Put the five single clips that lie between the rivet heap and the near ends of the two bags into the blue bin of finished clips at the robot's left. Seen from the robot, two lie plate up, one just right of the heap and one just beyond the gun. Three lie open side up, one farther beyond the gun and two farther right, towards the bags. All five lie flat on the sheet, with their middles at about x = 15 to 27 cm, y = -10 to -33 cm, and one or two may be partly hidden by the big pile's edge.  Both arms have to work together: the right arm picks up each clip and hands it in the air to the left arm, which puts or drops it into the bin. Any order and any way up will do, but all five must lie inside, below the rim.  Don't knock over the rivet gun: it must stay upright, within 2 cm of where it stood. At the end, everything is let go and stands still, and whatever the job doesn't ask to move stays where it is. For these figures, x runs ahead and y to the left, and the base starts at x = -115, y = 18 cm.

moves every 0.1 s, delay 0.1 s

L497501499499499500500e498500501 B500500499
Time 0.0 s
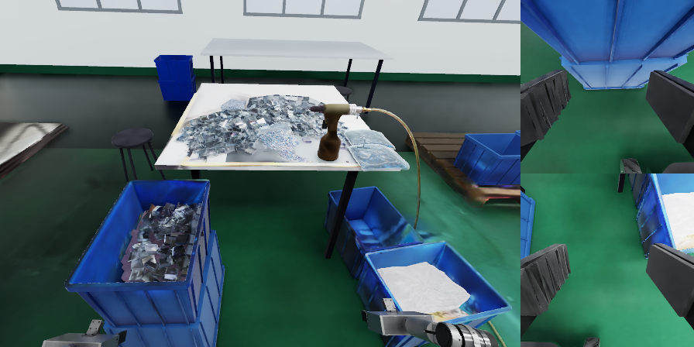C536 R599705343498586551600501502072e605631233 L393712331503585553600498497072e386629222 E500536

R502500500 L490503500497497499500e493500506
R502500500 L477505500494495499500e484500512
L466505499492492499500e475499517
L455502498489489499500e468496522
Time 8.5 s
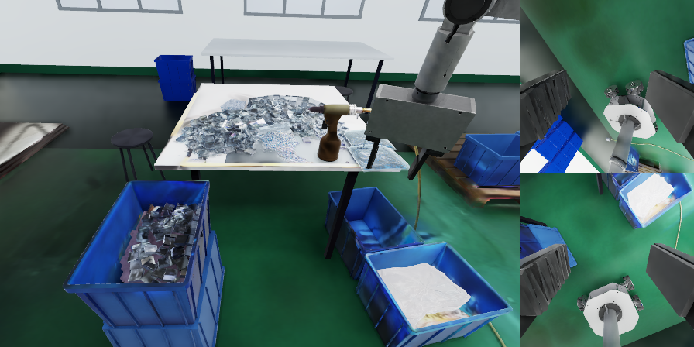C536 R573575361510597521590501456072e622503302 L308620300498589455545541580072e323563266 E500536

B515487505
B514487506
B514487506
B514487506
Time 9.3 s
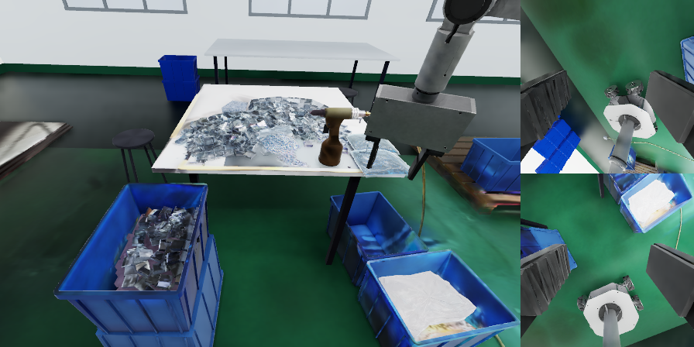C537 R576575360509597521590501456072e625503301 L311620298499589455544541580072e326563264 E500536

B514487506
B514487506
B514487506
B514487506
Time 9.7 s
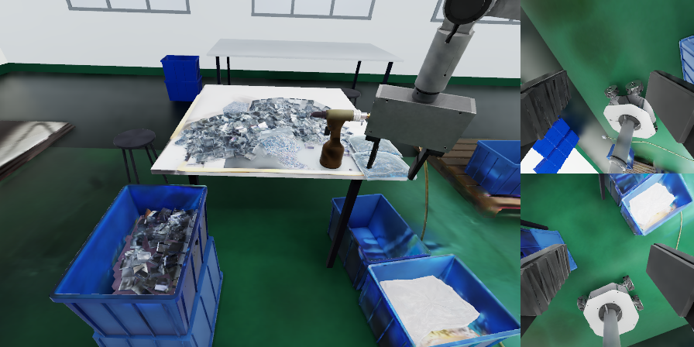C536 R572574360509597521590501456072e621502302 L307619299499589455545541580072e322562265 E500536

B515487506
B515487505
B515487505
B515487506
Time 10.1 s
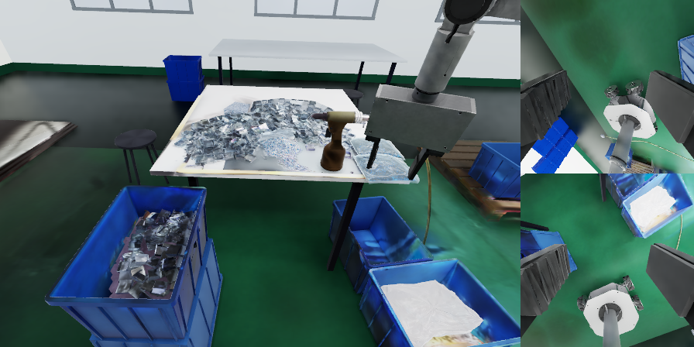C536 R571577359509597521590501457072e620505301 L306622297499589455544541580072e321565263 E500536

B514487506
B514487506
B514487506
B514487506
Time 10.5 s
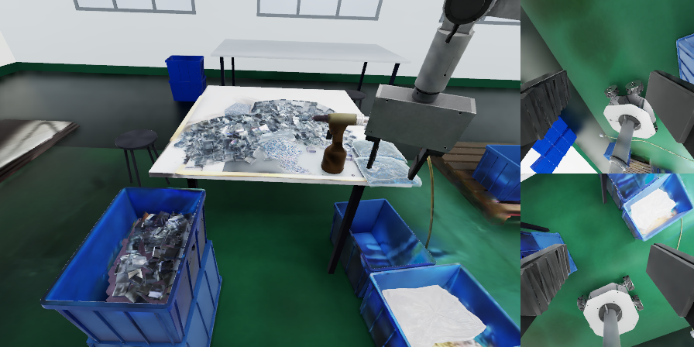C536 R572573359509597521590501456072e621501301 L307618297499589455544541580072e322562263 E500536

B514487506
B515487506
B515487506
B515487506
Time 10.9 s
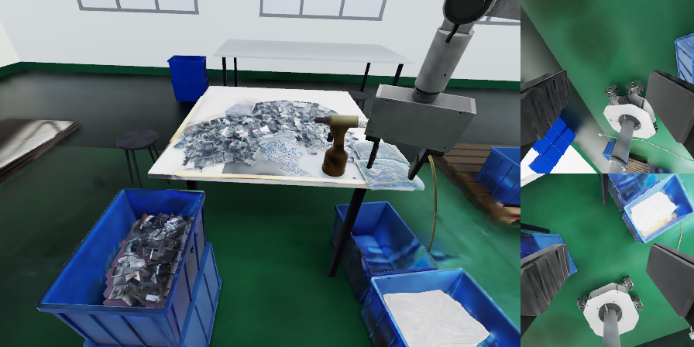C536 R574573362509597521591501458072e624502304 L310618296499589455543541580072e325562262 E500536

B514487506
B514487505
B514487505
B514487505
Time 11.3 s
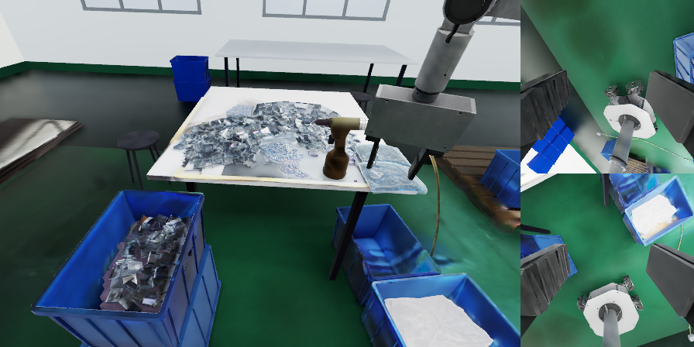C537 R572577360510597521590501456072e621505301 L307622300498589455545541580072e322565265 E500536

B515487506
B515487506
B515487506
B514487506
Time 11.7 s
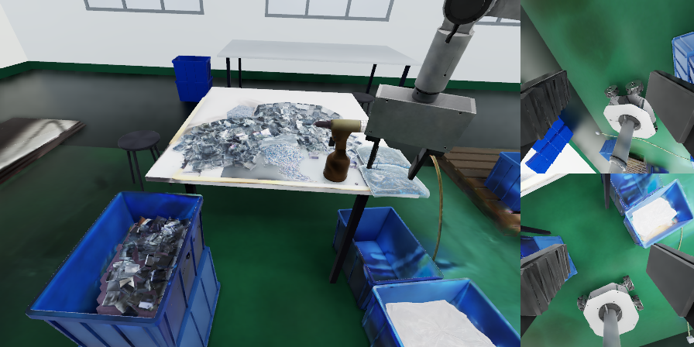C536 R572577361509597521590501457072e621505303 L308622298499589455544541580072e322565263 E500536

B514487506
B514487506
B514487506
B514487506
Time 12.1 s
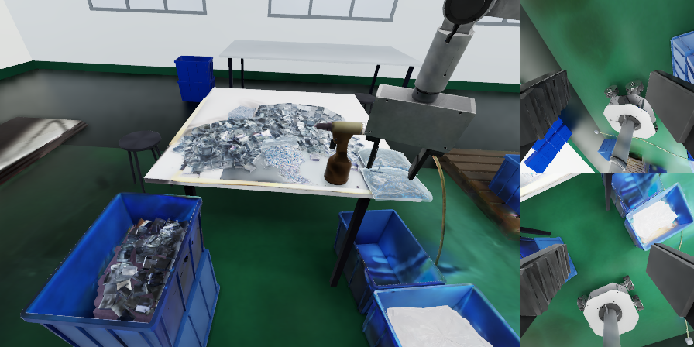C537 R571578361509597521591501458072e620506303 L307623295499589455543541581072e322566261 E500536

B514487506
B515487506
B515487506
B515487506
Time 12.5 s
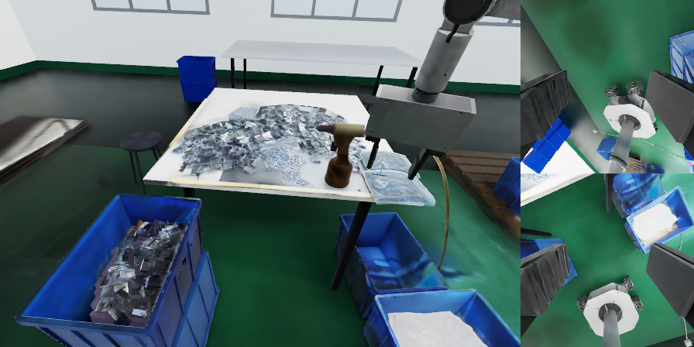C536 R571574361509597521590501457072e620502303 L306619299499589455544541580072e321562265 E500536

B514486506
B514486506
B514487505
B514487506
